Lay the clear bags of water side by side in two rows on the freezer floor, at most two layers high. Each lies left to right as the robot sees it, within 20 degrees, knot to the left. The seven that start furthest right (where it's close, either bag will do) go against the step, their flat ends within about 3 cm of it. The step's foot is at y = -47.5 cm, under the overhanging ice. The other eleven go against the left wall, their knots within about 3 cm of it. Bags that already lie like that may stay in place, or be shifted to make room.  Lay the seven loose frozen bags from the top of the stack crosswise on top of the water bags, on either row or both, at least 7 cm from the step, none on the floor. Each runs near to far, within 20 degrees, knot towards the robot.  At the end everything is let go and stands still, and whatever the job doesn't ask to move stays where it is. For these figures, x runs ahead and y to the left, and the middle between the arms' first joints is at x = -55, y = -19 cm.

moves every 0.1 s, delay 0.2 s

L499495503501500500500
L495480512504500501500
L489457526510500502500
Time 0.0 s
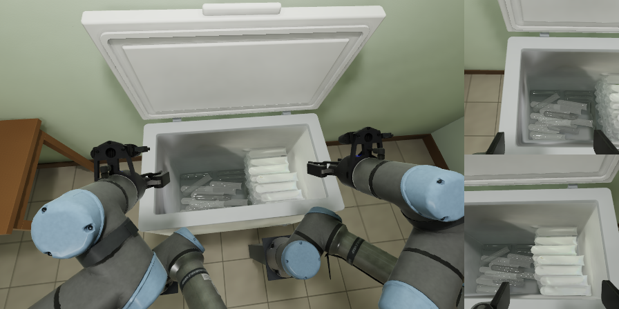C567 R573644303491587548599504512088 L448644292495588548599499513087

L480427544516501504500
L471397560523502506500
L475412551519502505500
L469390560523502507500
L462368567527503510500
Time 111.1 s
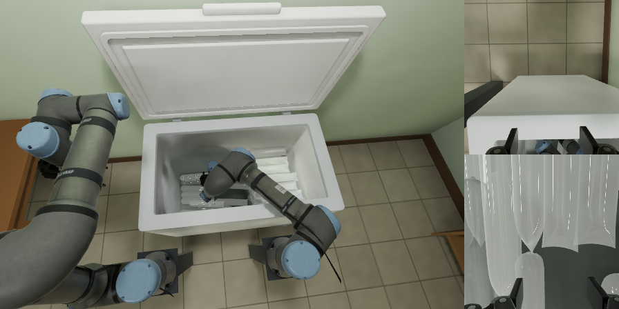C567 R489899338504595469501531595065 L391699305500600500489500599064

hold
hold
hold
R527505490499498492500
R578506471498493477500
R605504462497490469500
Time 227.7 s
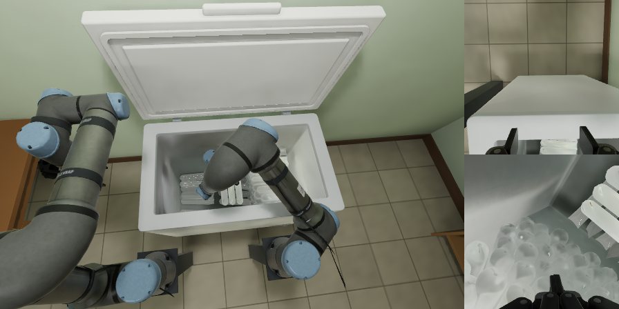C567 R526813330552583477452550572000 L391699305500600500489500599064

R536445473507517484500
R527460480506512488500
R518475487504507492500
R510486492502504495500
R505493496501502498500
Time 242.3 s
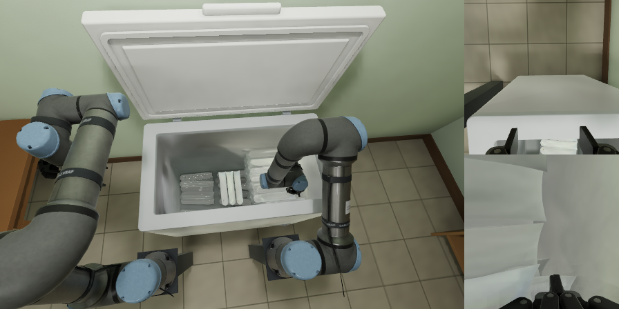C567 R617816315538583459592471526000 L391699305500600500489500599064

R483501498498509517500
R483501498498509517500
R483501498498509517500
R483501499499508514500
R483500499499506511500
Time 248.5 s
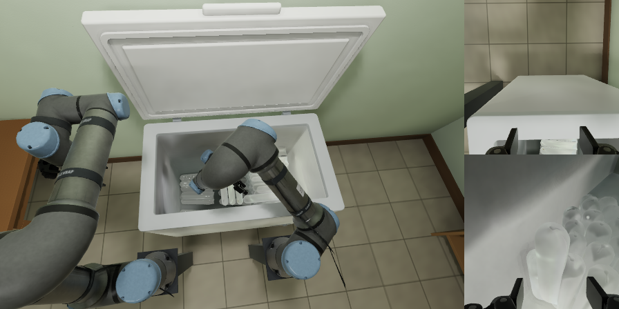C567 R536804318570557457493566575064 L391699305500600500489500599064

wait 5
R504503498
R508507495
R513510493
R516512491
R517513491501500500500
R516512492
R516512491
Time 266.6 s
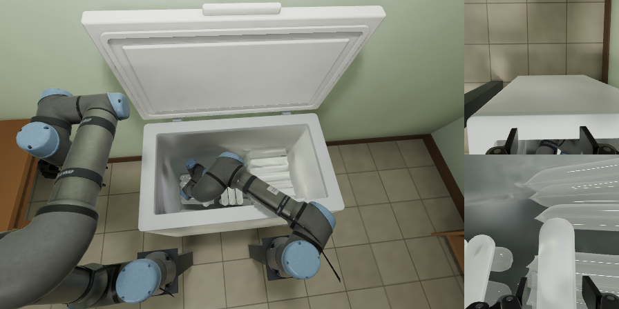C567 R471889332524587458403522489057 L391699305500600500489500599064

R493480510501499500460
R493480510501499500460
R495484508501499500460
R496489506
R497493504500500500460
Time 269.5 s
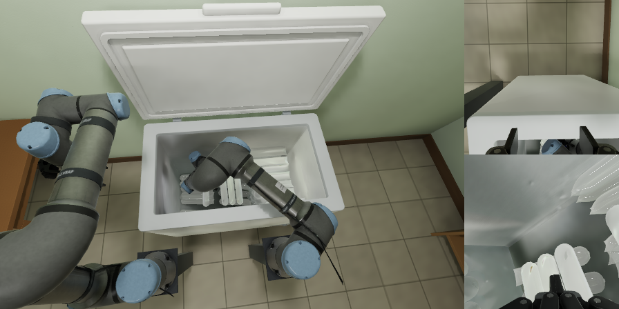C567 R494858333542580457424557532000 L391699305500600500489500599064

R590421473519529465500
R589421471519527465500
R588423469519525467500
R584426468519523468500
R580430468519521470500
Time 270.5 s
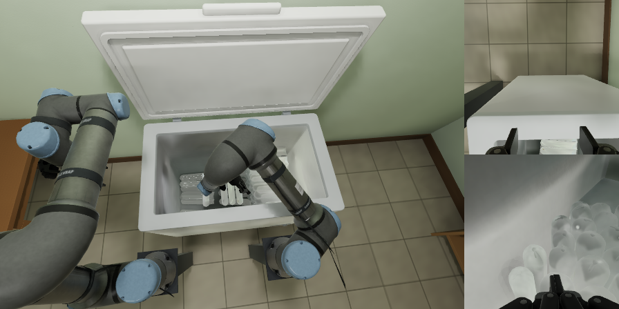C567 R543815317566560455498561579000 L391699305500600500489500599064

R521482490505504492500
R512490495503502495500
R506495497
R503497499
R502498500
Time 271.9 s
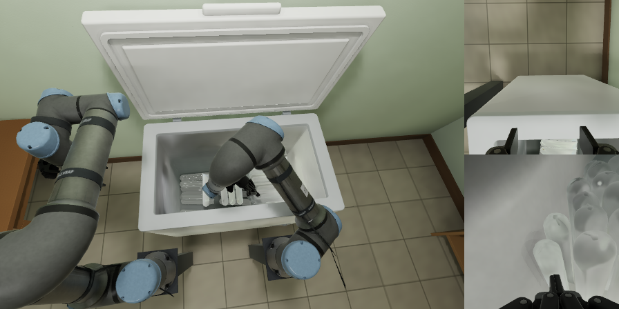C567 R555806313570556455513552585000 L391699305500600500489500599064

R579500510533528486500
R592498506537533483500
R601496501541536480500
R606493494542539478500
R606491487543540477500
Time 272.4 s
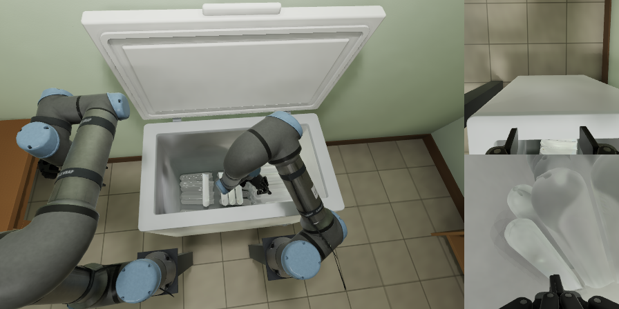C567 R574806315566560455538525589000 L391699305500600500489500599064

R602488481541540477500
R594487477538537478500
R583487475534534480500
R568488476528528483500
R550490480521521487500
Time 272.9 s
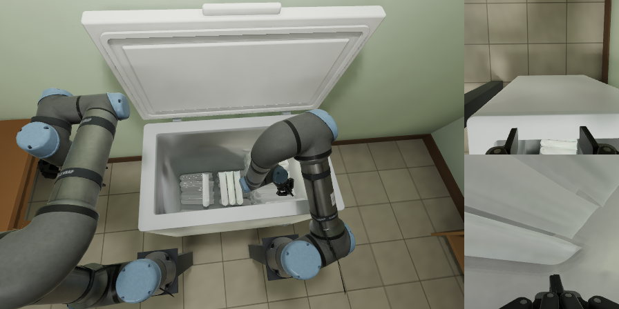C567 R607803311562565456572473563000 L391699305500600500489500599064

R532493486513514491500
R518496491508508495500
R509498495504504497500
R504499498
R502500499
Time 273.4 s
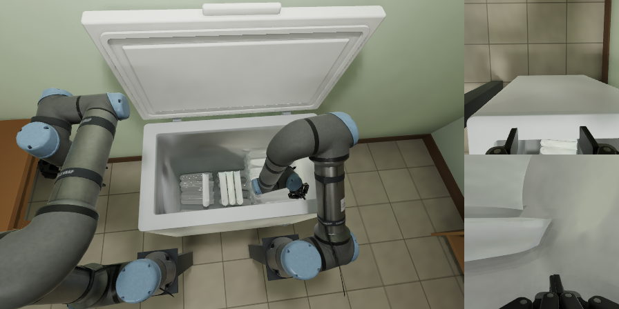C567 R619800306562565457578455544000 L391699305500600500489500599064

hold
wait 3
R502506499
R505511498
R507517498
R509520498
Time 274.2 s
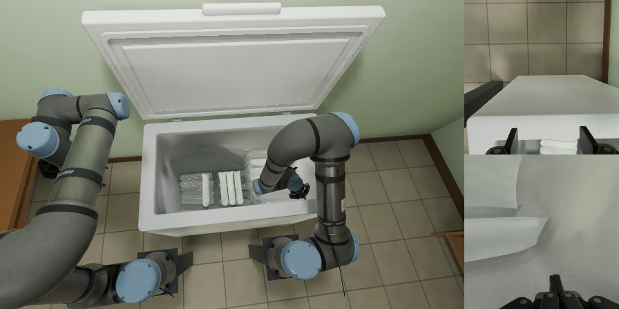C567 R620801306562565457578454543000 L391699305500600500489500599064

R509522497
R510522497
R510523497
R510523497
R508519498
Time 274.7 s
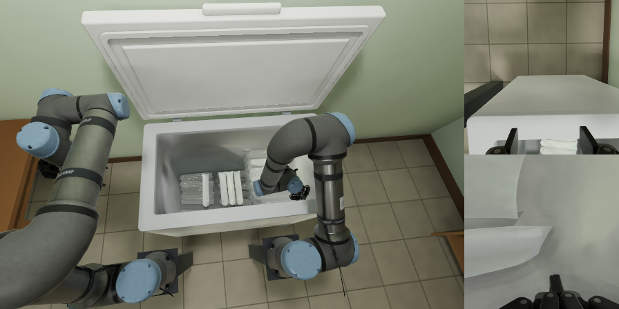C567 R623806305562565457578454543000 L391699305500600500489500599064

R505516498
R503513499
R502511500
R501509500
R501507500
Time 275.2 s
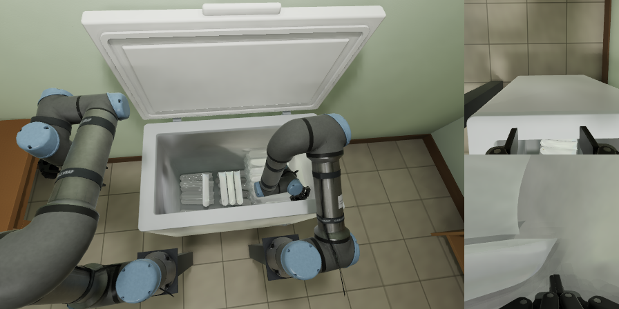C567 R625812305562565457578454543000 L391699305500600500489500599064

R501506500
R500505500
R499504500500501501500
R497502500500502503500
R496501499500502504500
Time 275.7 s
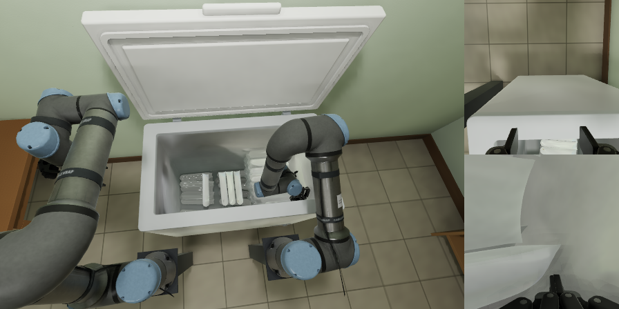C567 R625814305562565457578454543000 L391699305500600500489500599064

R495501499500503505500
R494500500500503505500
R494499500500503505500
R494499500500504505500
R494499500500504505500
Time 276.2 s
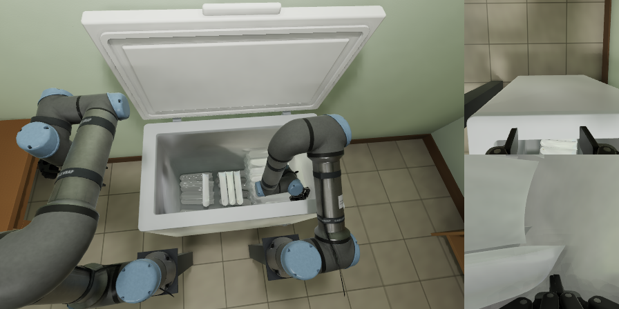C567 R624814305558568455581457541000 L391699305500600500489500599064

R494499500500504505500
R494499500500503505500
R494499500500503505500
R493499500500503505500
R493499500500503505500
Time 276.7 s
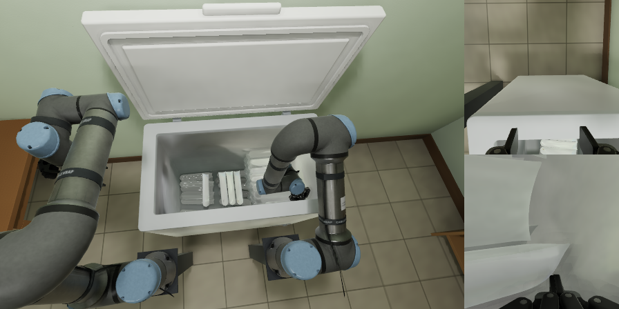C567 R622814304553571453584461537000 L391699305500600500489500599064

R493499500500504505500
R493500500500504506500
R493500500501504506500
R493500500501504506500
R493500500501504506500
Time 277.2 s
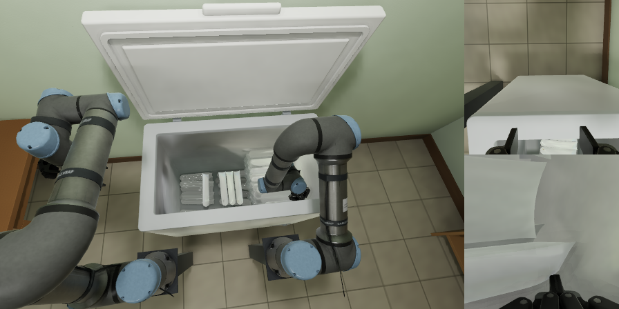C567 R621814304548573452587465535000 L391699305500600500489500599064

R497497501500501502500
R501494501500498498500
R504494501500496495500
R506494502499495493500
R506496502500495493500
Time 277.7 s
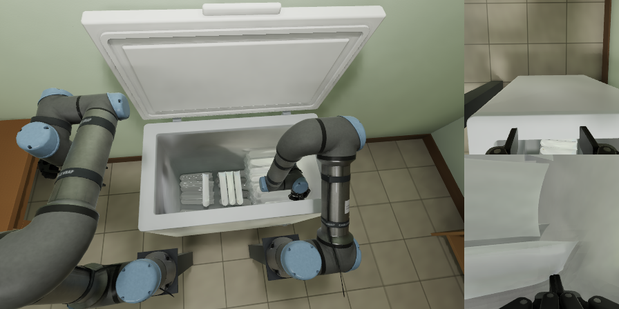C567 R620813304545575451589468532000 L391699305500600500489500599064

R506497501499496494500
R505498500499496495500
R505499500499496496500
R504499500499497496500
R504500500500497496500
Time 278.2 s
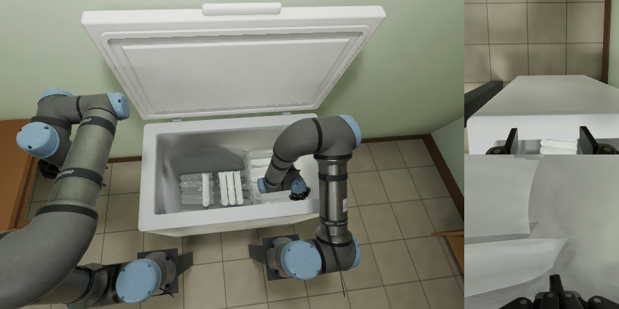C567 R622812305552571453585462537000 L391699305500600500489500599064

R503500500500497496500
R504499500500497496500
R504499500499497496500
R504499500499497496500
R504499500499497496500
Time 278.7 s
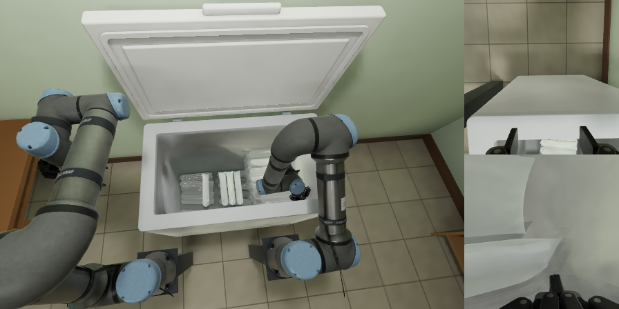C567 R623811305556569455582458539000 L391699305500600500489500599064

R504499500499497496500
R503500501500497496500
R502500500500498497500
hold
hold
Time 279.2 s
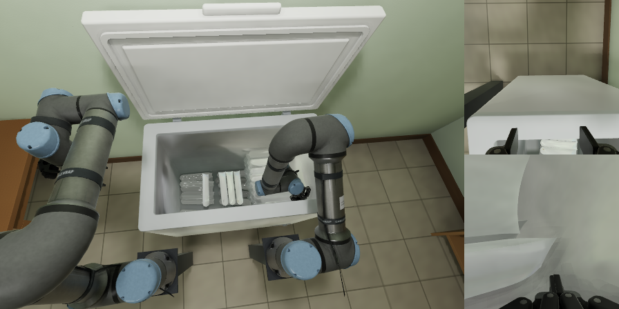C567 R625811305560566456579455542000 L391699305500600500489500599064

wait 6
R501502500
R501505500
R502508501500499500500
R502510501
R502509501
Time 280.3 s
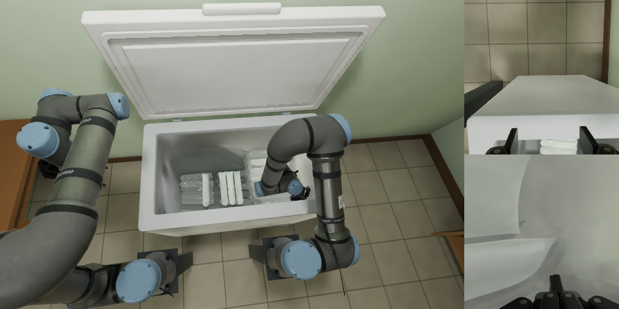C567 R625812305562566457578455542000 L391699305500600500489500599064

R501507501
R501506501
R501505501
R499503500500501501500
R498502500500502502500
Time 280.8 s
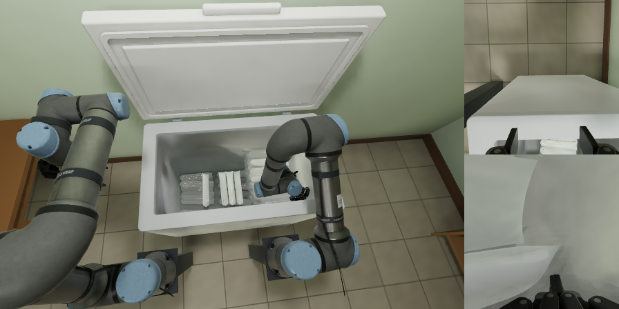C567 R625814305562566457578454543000 L391699305500600500489500599064

R497501500500503503500
R495500499500503504500
R494500500500504505500
R494500500500504505500
R494500500501504506500
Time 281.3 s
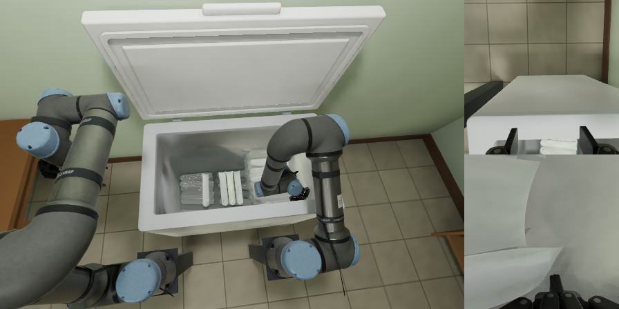C567 R625815305560567456579456542000 L391699305500600500489500599064

R494500500501504506500
R493499501501504506500
R493499501501504506500
R493499501501504505500
R493499500500504505500
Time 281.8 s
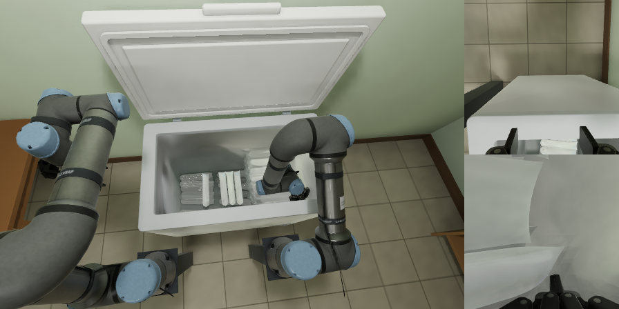C567 R623815304555570454583460539000 L391699305500600500489500599064

R494499500500504505500
R494499500500504505500
R494499501501504505500
R494499501501504505500
R494499501501504506500
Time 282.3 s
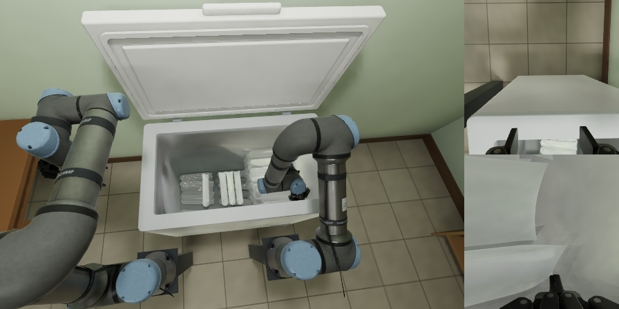C567 R621814304549573452587465535000 L391699305500600500489500599064

R494499501501504506500
R498497501501501502500
R502494502500498498500
R505494502500496495500
R507494502500495494500
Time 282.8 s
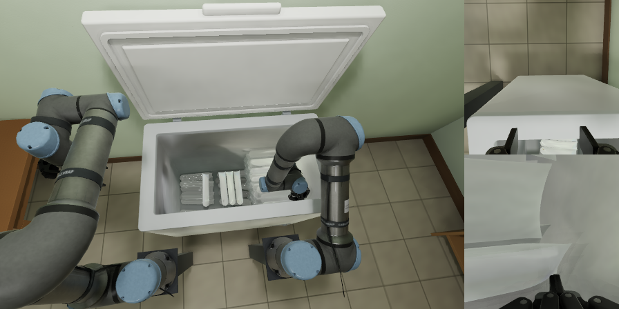C567 R620814304544575451589468532000 L391699305500600500489500599064

R507495502500495494500
R506496502500496494500
R506497502500496495500
R505498501500497495500
R504498501500497496500
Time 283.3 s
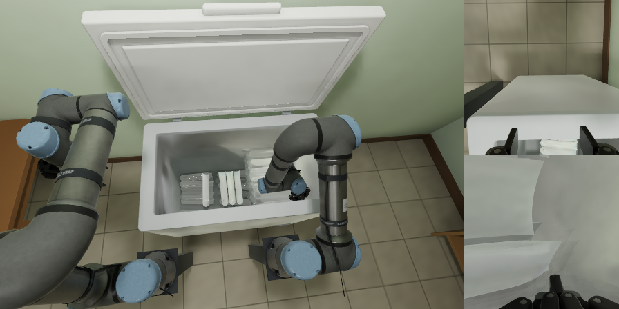C567 R621813304551572453586464536000 L391699305500600500489500599064

R504498501500498496500
R504498500500498496500
R504498500500498496500
R504498500500497496500
R504498500499497496500
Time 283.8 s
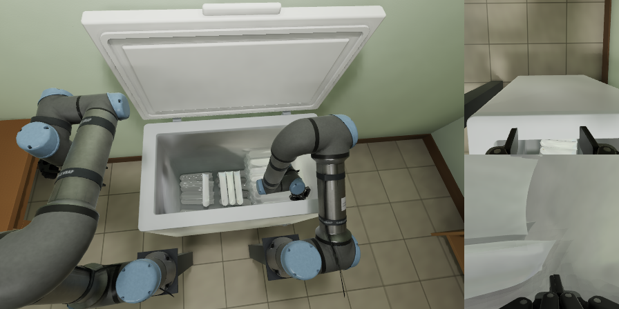C567 R623812305555570454583460539000 L391699305500600500489500599064

R504498501499497496500
R504498501499497496500
R505498501500497496500
R504499501500498497500
R503499501
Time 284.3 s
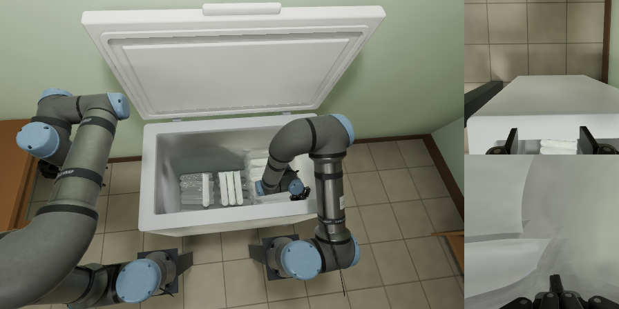C567 R624811305560567456580456542000 L391699305500600500489500599064

hold
hold
hold
hold
R500503500
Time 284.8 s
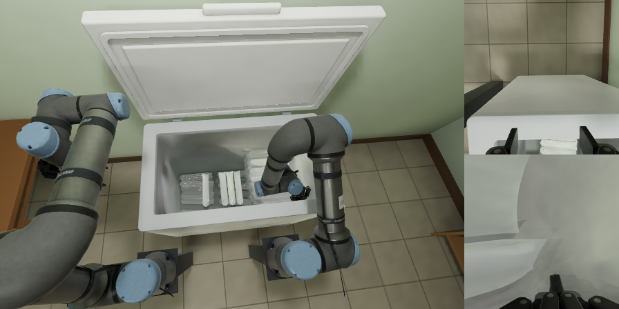C567 R625811305561566456579455543000 L391699305500600500489500599064

R500506501
R500509502
R501511503
R501512503
R501512502500499499500
R501510502
R501508501
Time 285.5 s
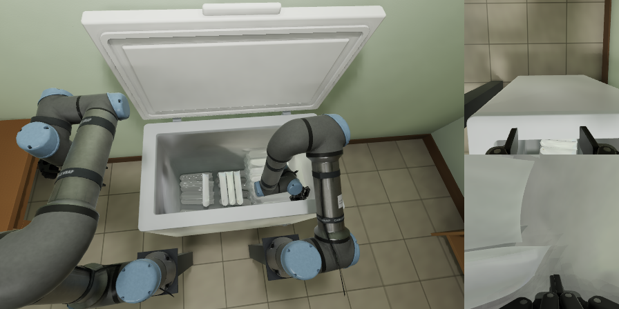C567 R625814305562566456578455543000 L391699305500600500489500599064

R500507501
R500506501
R498504501500501502500
R496503500501503504500
R494502500500504505500
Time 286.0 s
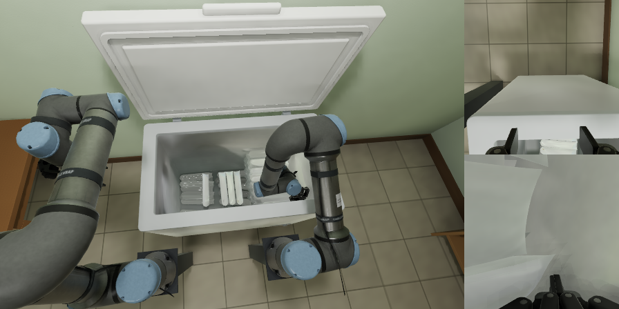C567 R625816305562565457578454543000 L391699305500600500489500599064

R493501499501505507500
R492501499500505507500
R491500500501505507500
R491500500501505507500
R491500500501505507500
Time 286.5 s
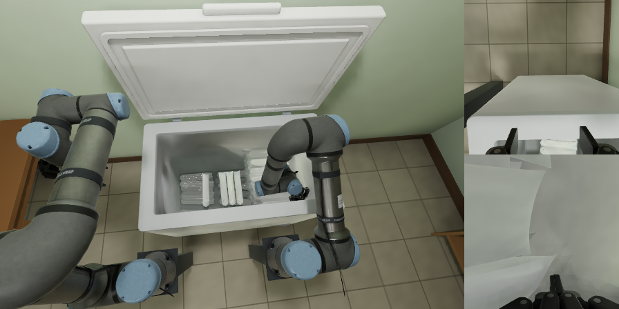C567 R624816305558568455581458541000 L391699305500600500489500599064

R491500500500505508500
R491500500500505508500
R491500500500505508500
R491501500500505508500
R491500500501505507500
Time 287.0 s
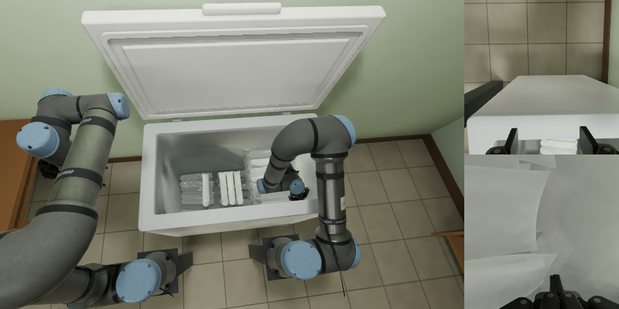C567 R622816304550572452586464536000 L391699305500600500489500599064

R491500501501506507500
R491500501501506507500
R491500501501506508500
R491500501500505508500
R491500500500505508500
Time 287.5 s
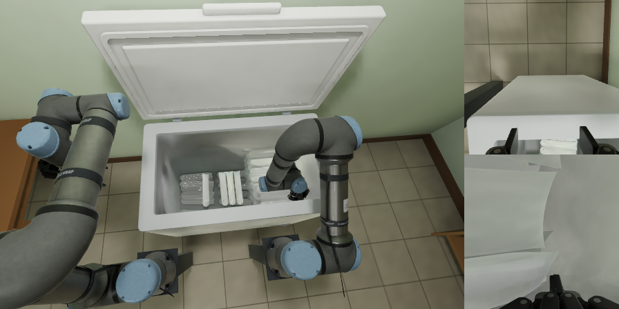C567 R620816304543575450590470532000 L391699305500600500489500599064

R491500500500505508500
R491500500501505507500
R491500500501505507500
R491500501501505507500
R490500501501505508500
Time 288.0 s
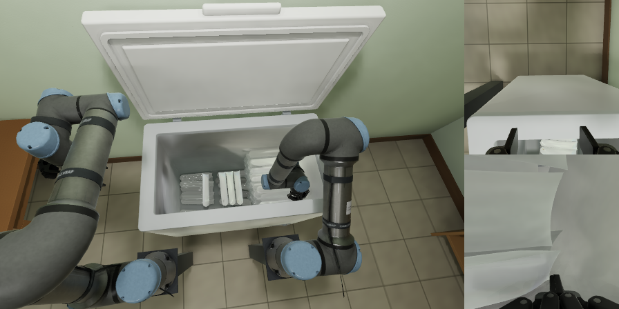C567 R617816304534578448593477527000 L391699305500600500489500599064

R490500501500505508500
R500500500500500500500
hold
R506500501
R506500501
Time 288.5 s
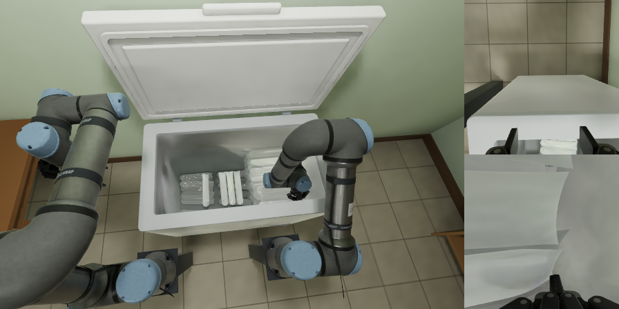C567 R616816304530579447595481524000 L391699305500600500489500599064

R505500500
R504500500
R502501500
R501501501
hold
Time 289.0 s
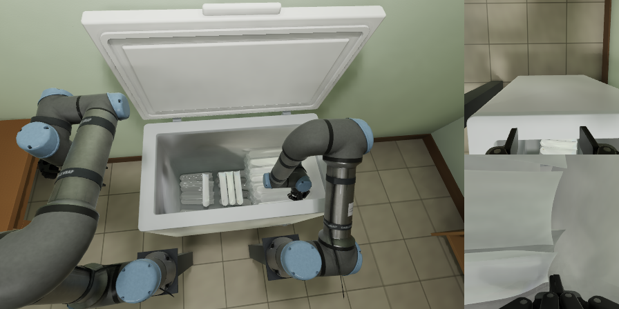C567 R617816304531579447594479525000 L391699305500600500489500599064

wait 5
R503498500499498497500
R506496500499495493500
R509494500499492489500
R510493501498490486500
R508494500499492488500
R505496500499494492500
R503497500499497495500
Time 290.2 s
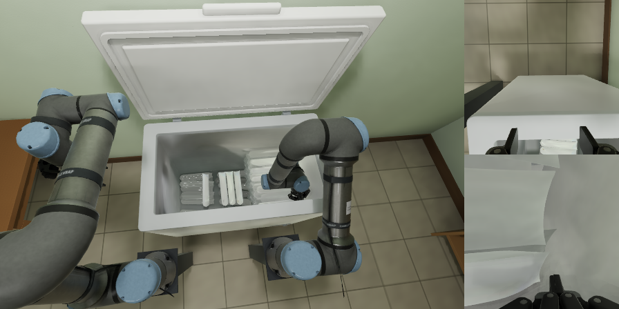C567 R619815304540576448591473530000 L391699305500600500489500599064

R501498500
hold
hold
hold
hold
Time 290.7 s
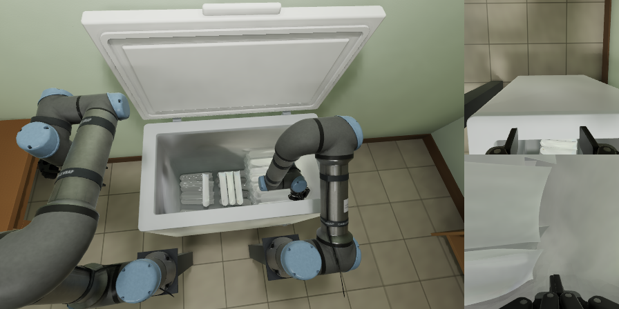C567 R620815304546573449588468534000 L391699305500600500489500599064

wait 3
R500502500501500501500
R500504501
R500506501502500501500
R500507500503500501500
R500507500
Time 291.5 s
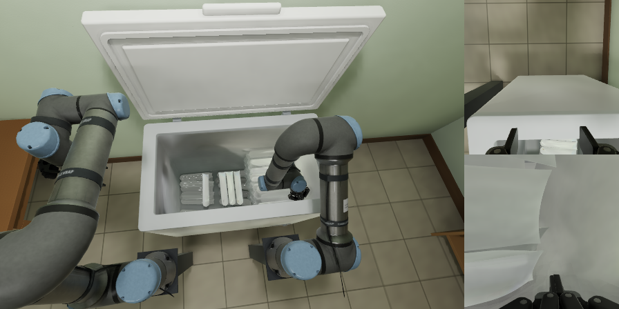C567 R620815305546573450588467534000 L391699305500600500489500599064

R500506499
R500505499
R500505499
R498504499500502502500
R497503499500503503500
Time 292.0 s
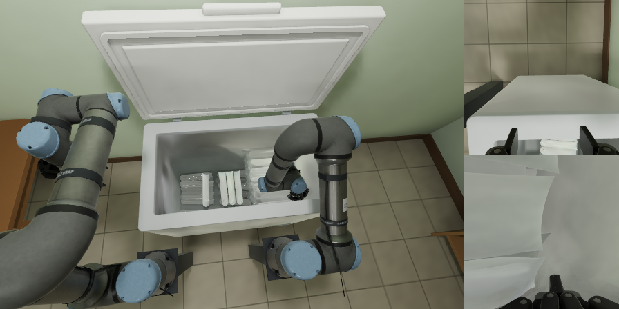C567 R620817305546574452588467533000 L391699305500600500489500599064

R495502499500504505500
R494501498500504505500
R494500499500504506500
R493499500500504506500
R493499500500504507500
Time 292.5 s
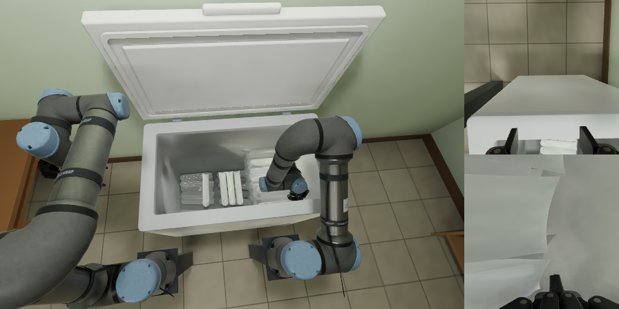C567 R619818304542576450590470531000 L391699305500600500489500599064

R493499500500505507500
R493499499501505507500
R493499499501505507500
R492499499501505507500
R492500500501505507500
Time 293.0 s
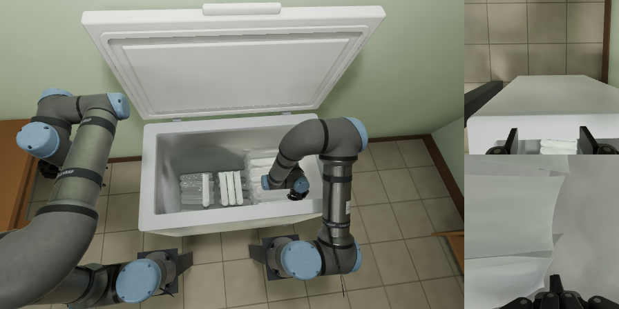C567 R617817304535578448593476527000 L391699305500600500489500599064

R492500500501504507500
R492500500500504507500
R497497501500502502500
R502494501500499498500
R507490502500496494500
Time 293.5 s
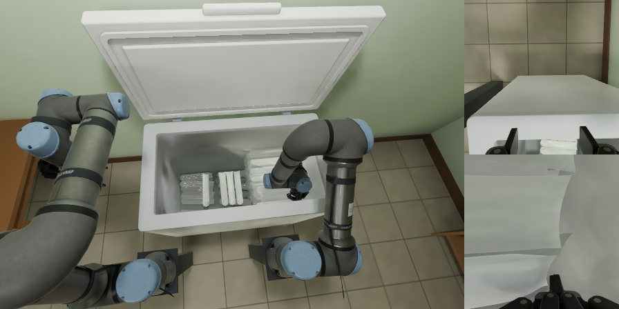C567 R615817304527581447596483523000 L391699305500600500489500599064

R510486502500494491500
R512484502500492489500
R513482502500492488500
R510486502500493491500
R507490502500496493500
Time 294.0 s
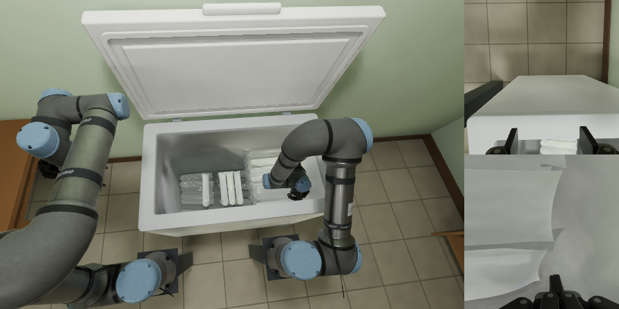C567 R617815304534579448594477526000 L391699305500600500489500599064

R504494501500497496500
R502496501
R501498501
hold
hold
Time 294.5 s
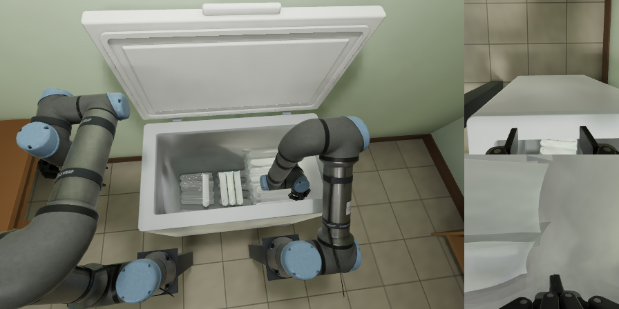C567 R619812304542576450590470531000 L391699305500600500489500599064

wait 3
R503502498500499498500
R505504496500497496500
R505508496500497496500
R504511495500498497500
R502514496
R501515497
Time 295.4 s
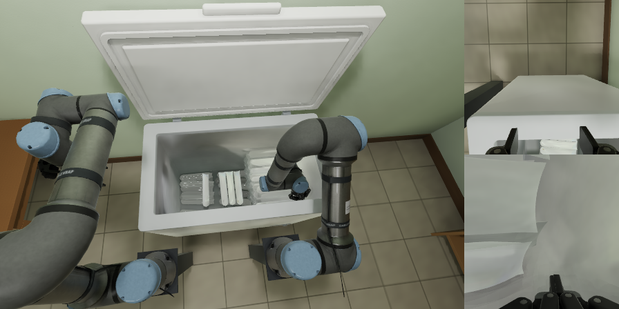C567 R620812304545575451589468533000 L391699305500600500489500599064

R501515498
R500515499
R500515499
R500515499
R500513500
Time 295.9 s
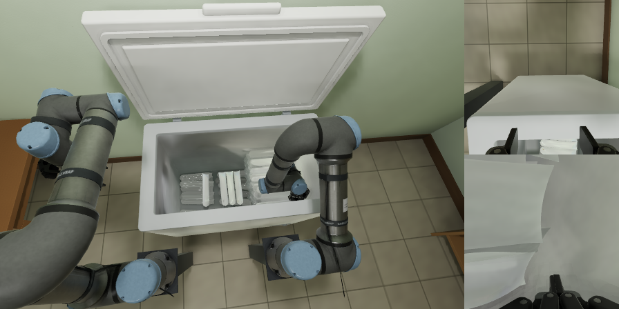C567 R620816303546574452588467533000 L391699305500600500489500599064

R500511500
R496508499499502503500
R492506498499505507500
R488504497499507511500
R486503496499509513500
